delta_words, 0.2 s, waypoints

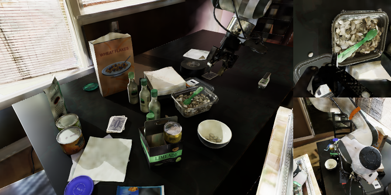R 273 373 674, -39 91 -15, -84 -42 -35, 75. Camera 541, -2 59 81, 100 4 0

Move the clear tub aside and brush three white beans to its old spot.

R right 8 down 46 away 1 tipnear 1 close 36
